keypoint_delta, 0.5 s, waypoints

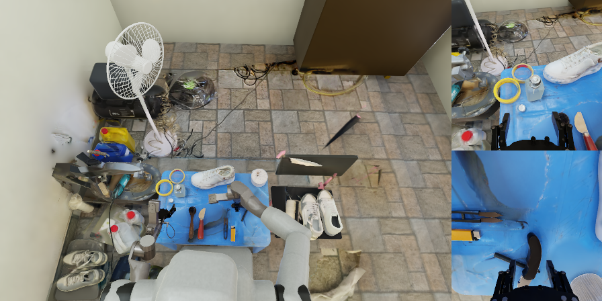R 76 1332 337, 7 100 2, -2 -2 100, 51. L -285 1216 299, 12 58 81, 99 -1 -14, 70. Camera 1410, 1 89 45, 100 -1 0

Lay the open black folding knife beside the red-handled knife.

R531496514496498490515500498
